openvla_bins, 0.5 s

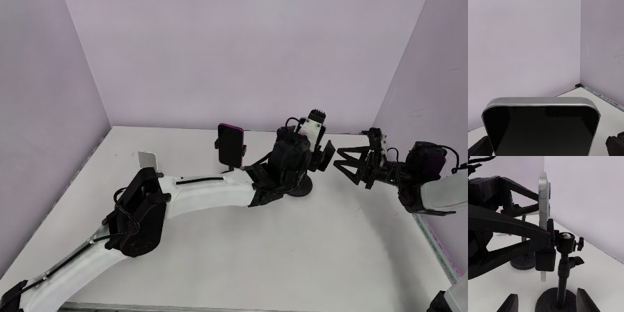R 286 8 697, -88 -29 38, 47 -58 67, 48. L 202 -52 692, 48 -56 68, 87 43 -26, 95. Camera 645, 1 -76 -65

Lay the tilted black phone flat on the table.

97 118 141 124 132 129 129 128 128 128 127 128 127 143
